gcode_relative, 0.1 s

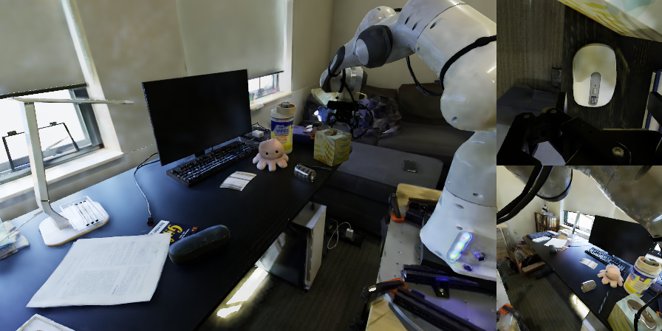R 418 -630 79, 2 1 -100, 100 3 2, 88. Camera 144 607 510, 50 -75 -44, -84 -54 -5

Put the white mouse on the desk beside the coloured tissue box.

G91 G1 X0.1 Y-0.1 Z14.7 A0.0 B0.0 C0.0 S87.7
